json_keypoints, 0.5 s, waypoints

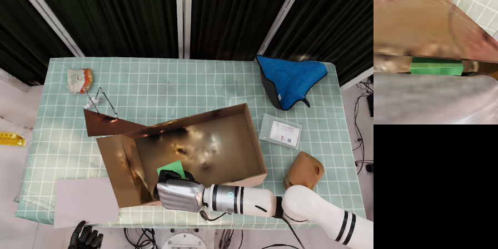R 338 45 192, 39 16 -91, -36 93 0, 60, tips -20 86 133, -31 137 144, -35 81 90, -47 85 70, -64 83 60. L 204 337 6, 95 30 -1, 0 -1 -100, 5, tips 28 98 109, 52 108 130, 46 80 79, 61 79 68, 78 78 56. Camera 301 20 844, 28 -1 -96, 3 -100 2
{"right": {"points": [291.0, 26.5, 300.8, 352.9, 8.0, 192.0, 323.8, 82.7, 192.3], "thumb": [-20.2, 86.4, 132.7], "index": [-30.6, 136.7, 143.8], "middle": [-34.6, 81.1, 90.3], "ring": [-47.2, 85.4, 69.6], "little": [-63.9, 82.5, 59.8]}, "left": {"points": [89.8, 301.3, 6.5, 204.2, 337.1, -6.8, 204.3, 337.2, 18.3], "thumb": [27.5, 98.5, 108.9], "index": [51.5, 108.0, 129.9], "middle": [45.9, 80.0, 79.2], "ring": [60.9, 79.1, 67.8], "little": [78.0, 78.4, 56.3]}}

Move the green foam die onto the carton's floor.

{"right": {"points": [290.7, 26.5, 315.5, 344.0, 29.5, 206.8, 331.7, 61.0, 206.9]}, "left": {"points": [89.7, 301.3, 44.0, 204.1, 337.2, 33.5, 204.2, 337.3, 53.5]}}
